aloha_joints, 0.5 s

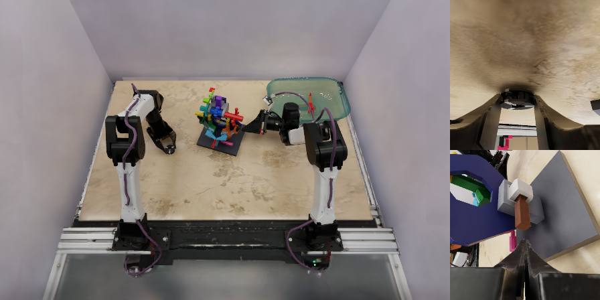R joints 8 129 68 44 -65 39, 439 -73 71, 26 96 -13, 52 -25 -82, 0. L joints -2 135 107 -74 8 -36, 374 248 16, -21 -14 -97, 57 -82 0, 39. Camera -155 12 954, 48 0 -87, 0 -100 0
[-0.036, 2.348, 1.870, -1.286, 0.144, -0.622, 0.46, 0.146, 2.251, 1.180, 0.767, -1.136, 0.674, 0.00]

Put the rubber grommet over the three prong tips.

[-0.034, 2.325, 1.911, -1.356, 0.144, -0.621, 0.00, 0.146, 2.251, 1.180, 0.767, -1.136, 0.674, 0.00]
